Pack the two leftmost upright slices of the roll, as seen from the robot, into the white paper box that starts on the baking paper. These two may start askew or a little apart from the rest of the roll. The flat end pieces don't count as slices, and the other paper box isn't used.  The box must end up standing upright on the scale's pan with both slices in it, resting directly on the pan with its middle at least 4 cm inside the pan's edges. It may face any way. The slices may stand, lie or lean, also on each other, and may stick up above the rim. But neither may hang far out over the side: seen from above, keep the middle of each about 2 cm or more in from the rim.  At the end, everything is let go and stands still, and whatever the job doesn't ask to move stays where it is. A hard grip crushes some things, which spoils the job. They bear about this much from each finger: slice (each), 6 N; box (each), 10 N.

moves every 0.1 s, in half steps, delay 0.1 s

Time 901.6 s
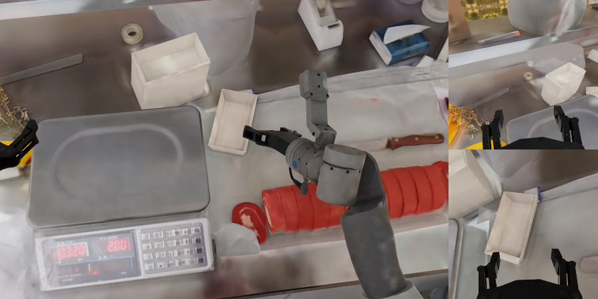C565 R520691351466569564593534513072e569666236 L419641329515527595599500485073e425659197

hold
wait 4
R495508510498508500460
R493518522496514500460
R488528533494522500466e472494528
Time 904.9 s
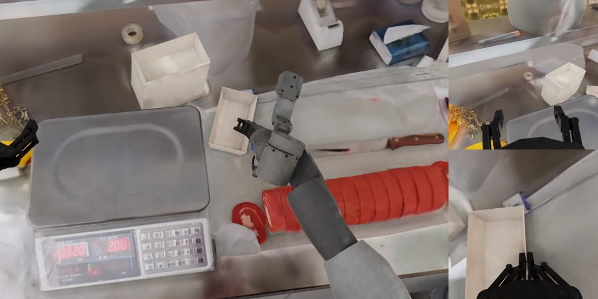C565 R514710366486574566592534482001e564662252 L419641329515527595599500485073e425659197

R512436493500486498500
R513422489500482498500e551496515
R517414491502482498500e555494522
R518412495504480494500
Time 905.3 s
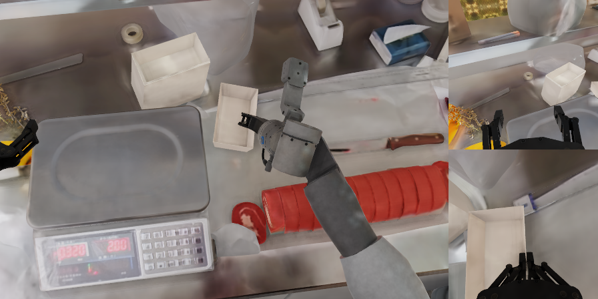C565 R515698363479575562594533491001e569662253 L419641329515527595599500485073e425659197

R512424495504486496500
R510440499502490498500
R504468498500494500500e525492518
R504484504e525492514
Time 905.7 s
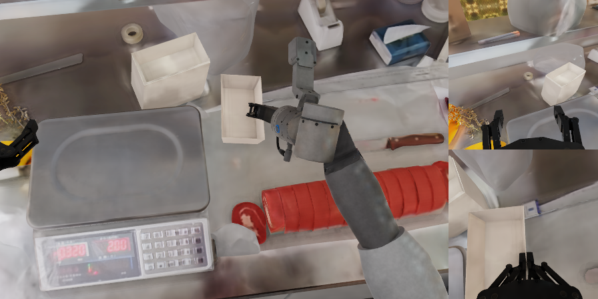C565 R517686361474576560595531501001e573661256 L419641329515527595599500485073e425659197

R504496502
hold
hold
hold
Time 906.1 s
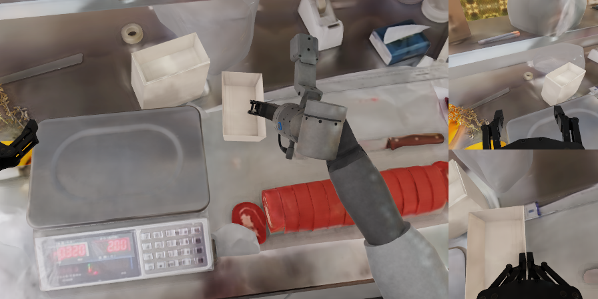C565 R518685362475575561595531502001e575660257 L419641329515527595599500485073e425659197

R502472496502492498500
R503446490502486498500
R475438480502478496500
R444444470502470496500e522478537
R414468462502466498500e523474542
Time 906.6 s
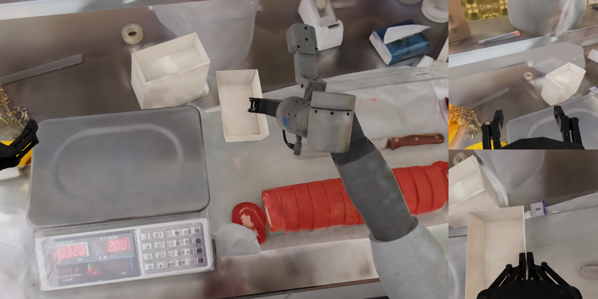C565 R514676358468576557595529514001e576659260 L419641329515527595599500485073e425659197

R412492466505470492500
R396506459500470494500
R394506459500468496500e485476539
R398506461500470496500e491468546
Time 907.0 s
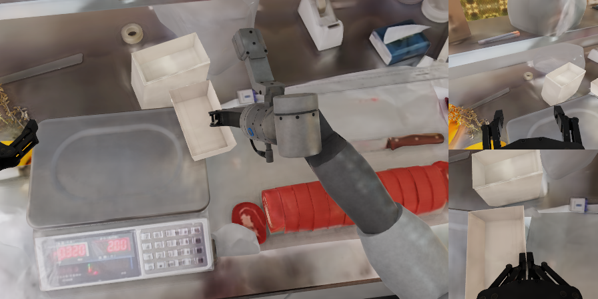C565 R494674350458576549590526535001e575655266 L419641329515527595599500485073e425659197

R404506464503470492500
R416510467500474496500
R432514474500480498500
R463526486500490496500e506472530
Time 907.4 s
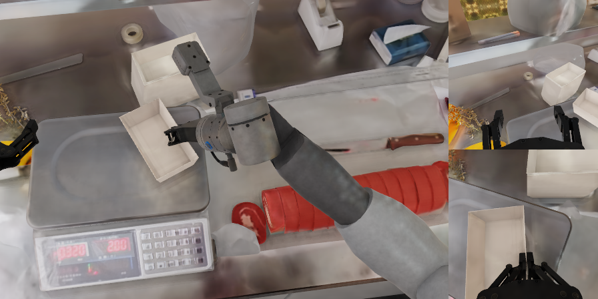C565 R476676342451577541582524552001e572650273 L419641329515527595599500485073e425659197

R479534491500494498500e520472529
R500540504
R502542502
R502526500500500498516
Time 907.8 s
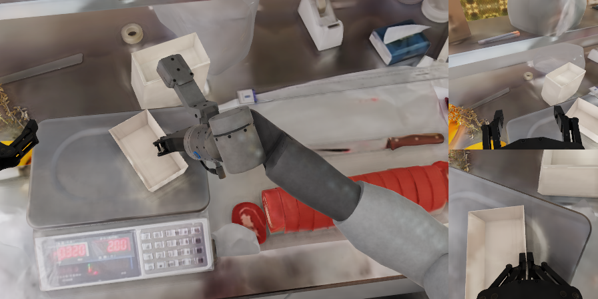C565 R472682341450577539580523556001e573646277 L419641329515527595599500485073e425659197

R502514498498500498516e508494507
R502504500500500500511e506494506
R504502504
hold
